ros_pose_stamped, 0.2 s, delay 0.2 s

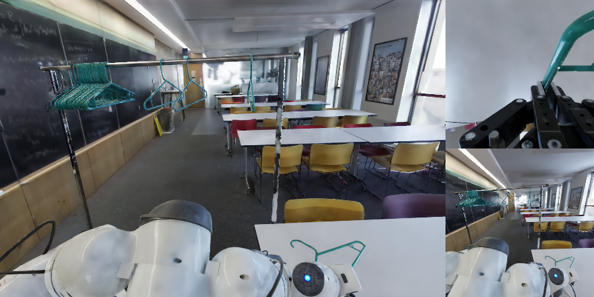R 597 -435 94, 71 -8 -70, 11 99 0, 9. Camera -49 -525 772, 71 64 -31, 66 -75 -3
pose: {position: {x: 0.5972, y: -0.4350, z: 0.0938}, orientation: {x: 0.053, y: 0.921, z: -0.022, w: 0.384}}
gripper: {position: 0.0086}

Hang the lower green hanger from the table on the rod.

pose: {position: {x: 0.5965, y: -0.4331, z: 0.0959}, orientation: {x: 0.054, y: 0.923, z: -0.019, w: 0.381}}
gripper: {position: 0.0002}
